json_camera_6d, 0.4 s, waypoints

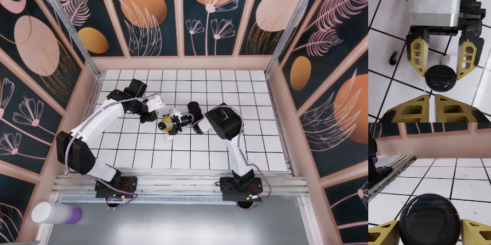R -106 19 981, -97 25 -3, -22 -80 56, 50. L -138 -29 904, 47 27 84, 31 84 -45, 0. Camera 947, -2 -49 -87
{"right": {"position": [-0.106, 0.019, 0.981], "rotation": [-0.112, -0.548, -0.829, -0.222, -0.800, 0.558], "gripper": 0.050}, "left": {"position": [-0.138, -0.029, 0.904], "rotation": [0.823, -0.475, -0.311, 0.312, 0.837, -0.450], "gripper": 0.000}}

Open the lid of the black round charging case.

{"right": {"position": [-0.115, 0.010, 0.968], "rotation": [-0.028, -0.507, -0.861, -0.261, -0.828, 0.496], "gripper": 0.037}, "left": {"position": [-0.127, -0.018, 0.915], "rotation": [0.825, -0.468, -0.317, 0.279, 0.825, -0.492], "gripper": 0.000}}
